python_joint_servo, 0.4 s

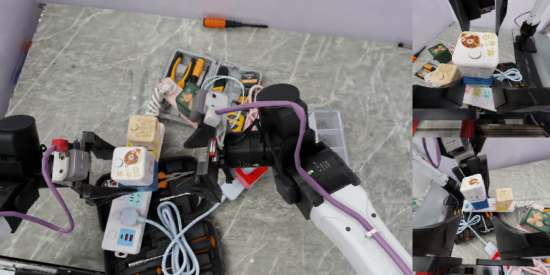R joints 34 98 79 -16 -58 -14, 276 52 242, -12 95 -30, 96 4 -26, 81. L joints 3 70 38 -13 77 43, 255 157 188, 21 -97 -15, -98 -21 1, 60. Camera 157 -3 787, 30 5 -95, 15 -99 0
right.servo_j([0.599, 1.714, 1.379, -0.276, -1.020, -0.252])
right.gripper.move(0.081)
left.servo_j([0.052, 1.216, 0.667, -0.234, 1.349, 0.746])
left.gripper.move(0.060)

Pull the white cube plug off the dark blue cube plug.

right.servo_j([0.598, 1.728, 1.390, -0.155, -1.142, -0.388])
right.gripper.move(0.084)
left.servo_j([0.052, 1.216, 0.675, -0.241, 1.350, 0.746])
left.gripper.move(0.044)
